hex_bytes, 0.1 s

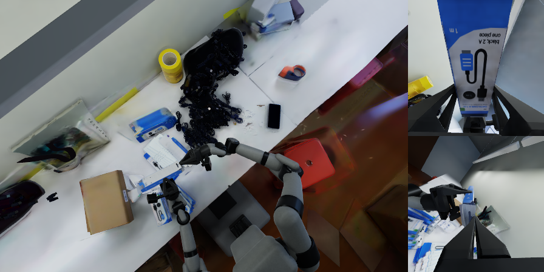R -95 971 30, -88 -14 -44, -25 -65 72, 1. L -173 969 -26, -23 -67 71, 41 -73 -55, 61. Camera 1295, 0 99 15, 100 0 0

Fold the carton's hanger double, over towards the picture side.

80080080080A7FD7FDFFF8057FB7FE8008008007DF
